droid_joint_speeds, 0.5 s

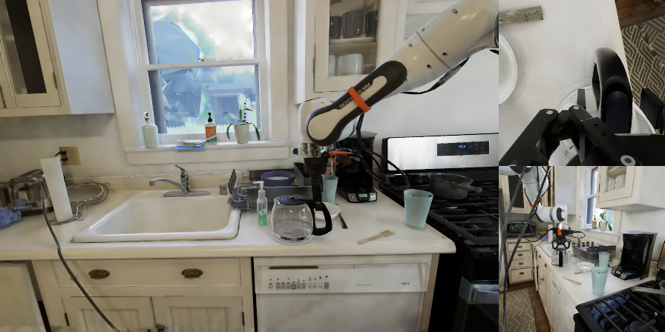R joints 3 22 9 -105 -7 124 -27, 611 105 126, -6 -6 -100, -69 73 0, 58. Camera 49 677 453, 85 -47 -23, -49 -87 -4

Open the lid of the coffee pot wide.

[0.04, 0.04, -0.01, 0.15, -0.05, -0.19, 0.04, 0.34]
